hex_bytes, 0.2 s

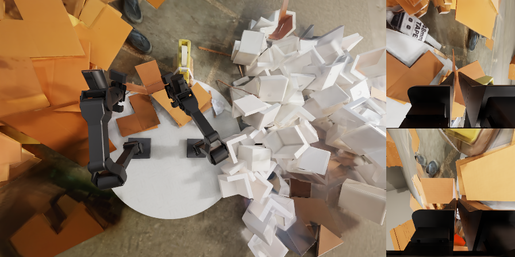R -32 655 291, -47 68 56, 31 72 -62, 2. L -239 608 247, 3 79 61, 29 -59 75, 8. Camera 867, 19 98 8, 98 -19 0

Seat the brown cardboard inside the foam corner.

800800800800800800FFF7F391F7FF8C0809A45E71
